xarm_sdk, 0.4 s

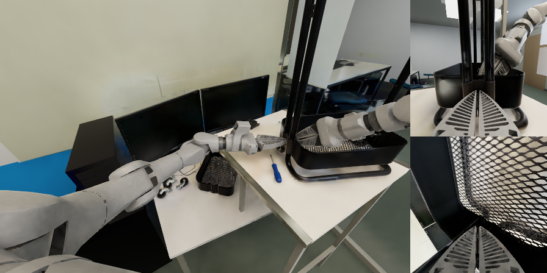R 645 -177 106, 46 59 -66, -74 -16 -66, 4. L 641 -130 105, 22 -97 -7, -98 -22 0, 3. Base. Head 13 36. Camera 46 35 548, 79 22 -58, 20 -98 -9
right.set_servo_cartesian([645.3, -177.3, 105.6, -135.3, 21.5, -58.1])
right.set_gripper_position(25)
left.set_servo_cartesian([641.3, -129.6, 104.9, -176.2, -85.8, -81.1])
left.set_gripper_position(20)
base.move(0.0, 0.0, 0.0)
head.move(12.7, 36.3)

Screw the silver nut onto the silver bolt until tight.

right.set_servo_cartesian([645.4, -174.1, 106.1, -147.8, 24.8, -62.5])
right.set_gripper_position(8)
left.set_servo_cartesian([641.3, -129.5, 104.9, -177.0, -85.9, -80.4])
left.set_gripper_position(22)
head.move(12.8, 36.3)
